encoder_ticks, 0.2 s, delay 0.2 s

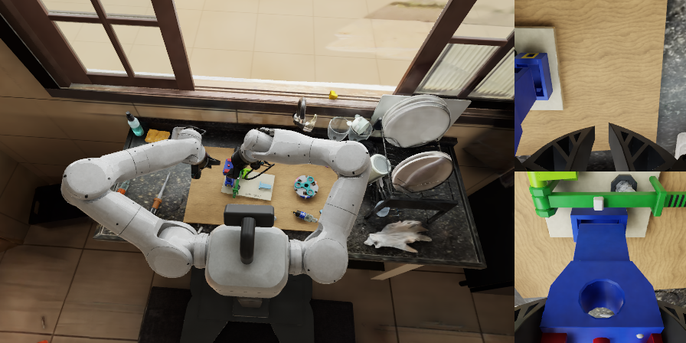R joints 21 -70 -28 -98 -86 -37 -15, 394 114 154, 6 50 -87, -99 14 1, 64. L joints 123 40 -120 -122 17 -32 -44, 395 207 160, 28 -5 -96, 11 99 -2, 20. Camera -178 -25 1209, 47 2 -88, 6 -100 1
2291,1256,1729,933,1074,1622,1873,64,3450,2502,685,657,2246,1689,1542,20

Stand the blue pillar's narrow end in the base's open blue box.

2286,1248,1727,945,1070,1628,1871,22,3450,2502,685,657,2246,1689,1542,20
